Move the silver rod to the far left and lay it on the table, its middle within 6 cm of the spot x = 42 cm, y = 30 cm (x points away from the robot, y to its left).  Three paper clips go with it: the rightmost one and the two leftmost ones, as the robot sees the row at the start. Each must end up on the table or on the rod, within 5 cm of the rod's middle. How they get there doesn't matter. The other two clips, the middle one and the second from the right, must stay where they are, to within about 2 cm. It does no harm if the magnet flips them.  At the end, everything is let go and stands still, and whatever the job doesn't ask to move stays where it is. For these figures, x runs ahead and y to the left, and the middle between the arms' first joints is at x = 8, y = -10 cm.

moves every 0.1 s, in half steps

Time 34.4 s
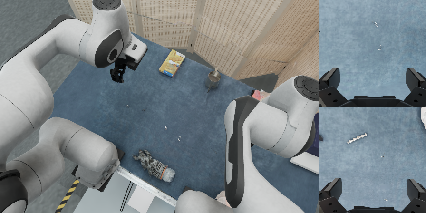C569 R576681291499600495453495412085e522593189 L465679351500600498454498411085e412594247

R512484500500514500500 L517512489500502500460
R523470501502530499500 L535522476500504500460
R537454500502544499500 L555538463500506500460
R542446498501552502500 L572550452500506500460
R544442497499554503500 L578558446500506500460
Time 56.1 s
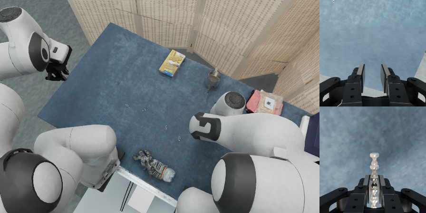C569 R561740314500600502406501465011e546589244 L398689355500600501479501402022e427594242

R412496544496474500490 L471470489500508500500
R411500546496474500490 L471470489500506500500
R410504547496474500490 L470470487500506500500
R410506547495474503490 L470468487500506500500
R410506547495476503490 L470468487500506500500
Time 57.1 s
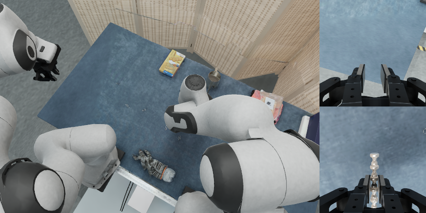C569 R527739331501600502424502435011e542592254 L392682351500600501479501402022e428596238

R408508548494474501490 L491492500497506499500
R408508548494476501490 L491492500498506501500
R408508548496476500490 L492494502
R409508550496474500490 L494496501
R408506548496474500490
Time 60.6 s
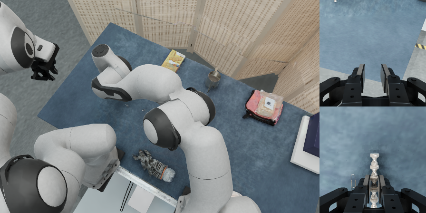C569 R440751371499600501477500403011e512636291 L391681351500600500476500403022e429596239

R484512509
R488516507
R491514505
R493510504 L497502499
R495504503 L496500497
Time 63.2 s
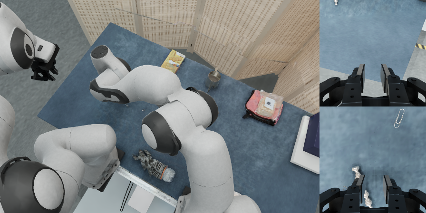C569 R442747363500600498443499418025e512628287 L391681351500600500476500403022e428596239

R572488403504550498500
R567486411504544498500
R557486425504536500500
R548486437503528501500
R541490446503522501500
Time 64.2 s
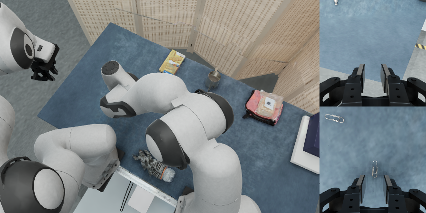C569 R453748348501600498421499438025e516615279 L390681351500600500476500403022e428596239

R514512481
R512512484
R507514487
R505516488
R503518489
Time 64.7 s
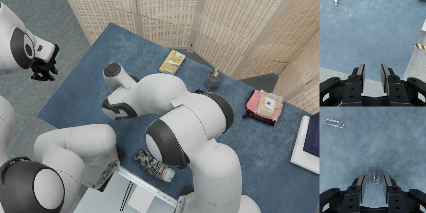C569 R454750347501600498421499439025e516615279 L390681351500600500476500403022e428596239

R503520489
R501520490
R501518490
R502516492
R502514492
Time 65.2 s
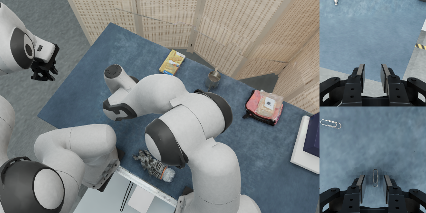C569 R454752346501600498421499439025e515616280 L390681351500600500476500403022e428596239

R502512492
R502512492
R502512492
R502510492
R502508492
R503508494
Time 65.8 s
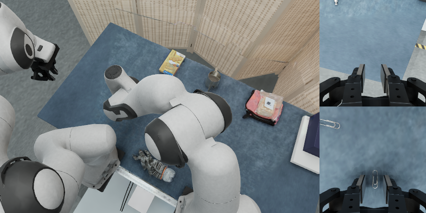C569 R454753346500600498421499439025e515616280 L390681351499600500476500403022e428596239

R503506494
R504504495e493496492
R503502496
hold
R503502496
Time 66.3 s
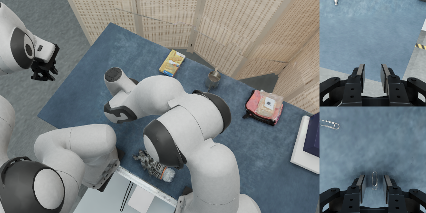C569 R454754346500600501421501438025e514616279 L390681351499600500476500403022e428596239

R503502496
R503502496
R503502496
hold
hold
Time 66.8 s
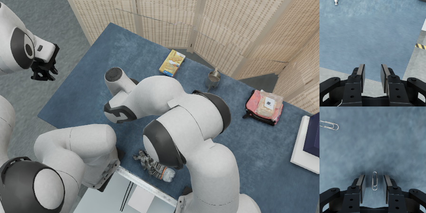C569 R454754346500600500421500439025e514616279 L390681351499600500476500403022e428596239

hold
hold
R501502497500500500475
R503502496500500500475
R504502498500500500478
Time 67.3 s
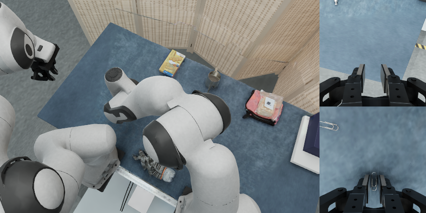C569 R455754345500600500421500439010e514615279 L390681351499600500476500403022e428596239

R502502499500500500487
R500502500500500500493
R500502500500500500493
R500492500500494500493
R500480500500488500493
R491458509500474500493
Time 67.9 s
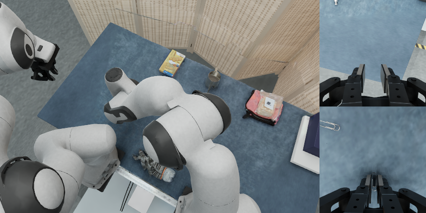C569 R455753345500600500423500436007e514615279 L390681351499600500476500403022e428596239

R480436518500462500493
R459434538500454500493
R439438556500450500493
R424452574500448500493
R417470582500448500493
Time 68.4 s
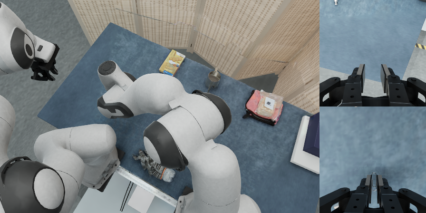C569 R448746349500600500445500416007e514616279 L390681351499600500476500403022e428596239

R417486582500452500493
R423496581500456500493
R435498570500466500493
R447496561500474500493
R455492555500478500493
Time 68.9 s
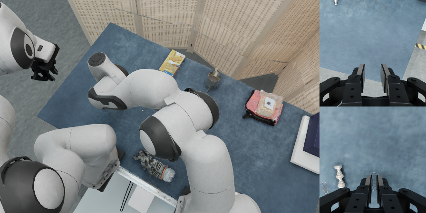C569 R439747358500600499467499405007e511624284 L390681351499600500476500403022e428596239

R459488550502480499493
R461490549502484499493
R461492546502488499493
R466500542502492499493
R469506540
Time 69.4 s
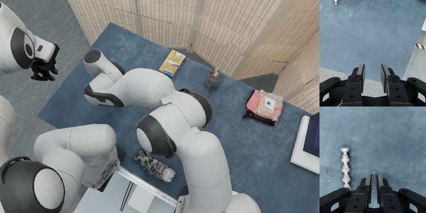C569 R434748361500600499476499403007e508630287 L390681351499600500476500403022e428596239

R478502535
R483502532
R487500530
R489500529
R489496526
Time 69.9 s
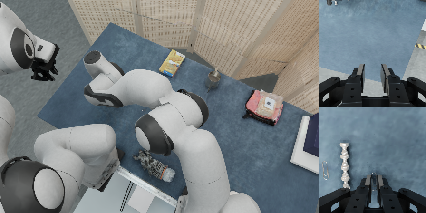C569 R432752362500600499477499403007e507634288 L390681351499600500476500403022e428596239

R489496526
R489498526
R489494526
R492492527
R492488527
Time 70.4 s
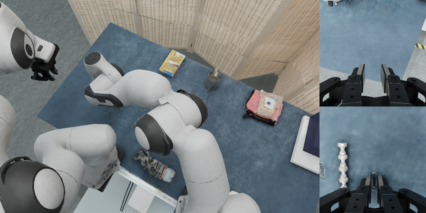C569 R432753362500600498477498403007e506635288 L390681351499600500476500403022e428596239

R492488527
R492488527
R492488527
R492488523
R492490518
R491492509
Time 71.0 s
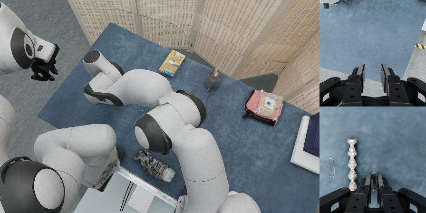C569 R432753366500600500478500402007e506637289 L390681351499600500476500403022e428596239

R495494503
R496496497
R500498496
R503498496
R504500498
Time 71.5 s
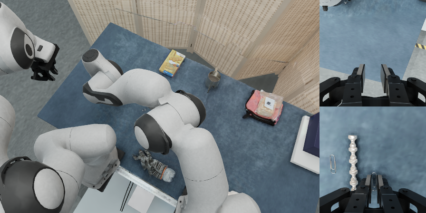C569 R431752366500600500477500403007e506637289 L390681351499600500476500403022e428596239

R504500498
R504500498
R504500498
R504500498
R503500496
R503500496
R503500496
R501500497
R501498497500500500518
R501496497500500500518
R504482498500494500517
R505466497500490500509
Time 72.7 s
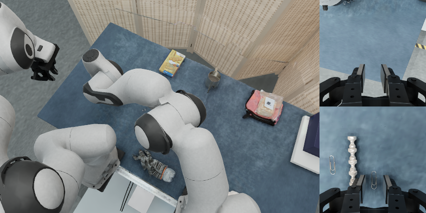C569 R431752366500600500477500403024e506637289 L390681351499600500476500403022e428596239

R528458485500480500500
R553454471500472500500
R577462458499466498500
R591472450500464500500
R596482445503462501500
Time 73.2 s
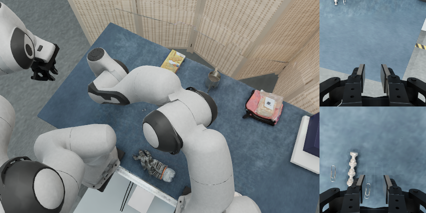C569 R439747362500600499493499400025e513629288 L390681351499600500476500403022e428596239

R595486441503462501500
R596488438503462501500
R594486439503464501500
R595484441503464501500
R595484444503464501500
